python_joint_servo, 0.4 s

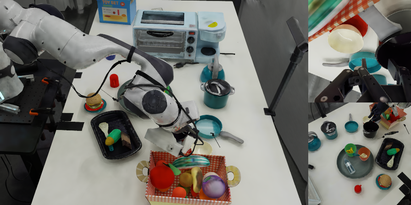R joints -37 66 19 -55 20 125 -95, 774 -263 104, 35 43 -83, -80 60 -3, 44. Camera 666 -1040 975, -1 73 -68, 100 2 1
arm.servo_j([-0.649, 1.150, 0.332, -0.967, 0.353, 2.174, -1.653])
arm.gripper.move(0.044)

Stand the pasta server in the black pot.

arm.servo_j([-0.676, 0.740, 0.394, -1.546, 0.357, 2.272, -1.731])
